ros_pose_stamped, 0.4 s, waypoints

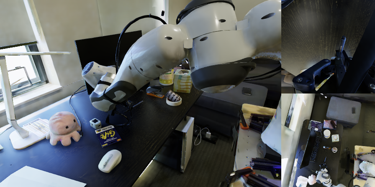R 654 5 51, -12 -56 -82, 98 -19 -1, 7. Camera 183 612 521, 49 -75 -45, -85 -52 -6
pose: {position: {x: 0.6541, y: 0.0048, z: 0.0506}, orientation: {x: 0.733, y: 0.610, z: -0.236, w: 0.187}}
gripper: {position: 0.0074}

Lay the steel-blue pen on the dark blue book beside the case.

pose: {position: {x: 0.6434, y: -0.0311, z: 0.1110}, orientation: {x: 0.713, y: 0.632, z: -0.230, w: 0.198}}
gripper: {position: 0.0000}
